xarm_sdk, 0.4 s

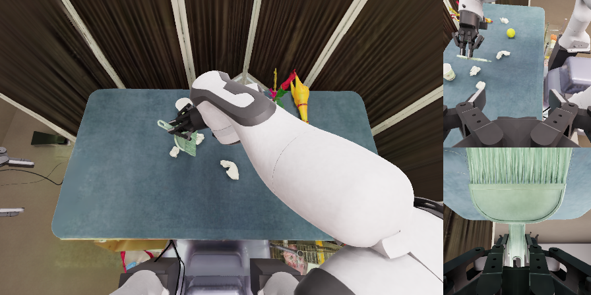R 540 147 233, 0 83 -56, -100 1 1, 21. L 292 378 439, 10 -71 -70, -99 -14 0, 85. Camera 224 -16 849, 37 -1 -93, 1 -100 1
right.set_servo_cartesian([539.8, 147.5, 232.8, 179.3, 55.6, -91.0])
right.set_gripper_position(206)
left.set_servo_cartesian([292.3, 377.6, 439.3, 179.9, -45.9, -81.8])
left.set_gripper_position(849)

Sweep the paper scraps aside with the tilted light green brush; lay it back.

right.set_servo_cartesian([542.0, 211.8, 228.2, 180.2, 56.2, -90.7])
right.set_gripper_position(0)
left.set_servo_cartesian([292.2, 377.8, 439.2, 179.9, -46.0, -81.7])
